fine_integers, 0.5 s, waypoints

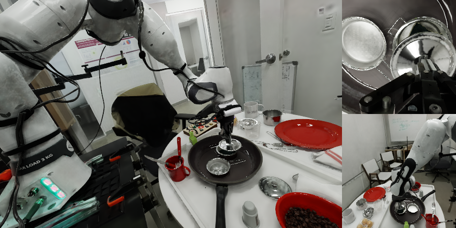R 613 -22 94, 0 0 -100, 91 42 0, 2. Camera 228 -453 506, 31 88 -35, 87 -41 -26
61258,-2154,9395,16928,26432,11,205

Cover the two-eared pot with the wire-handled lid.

60613,-494,6940,16817,26447,2,15
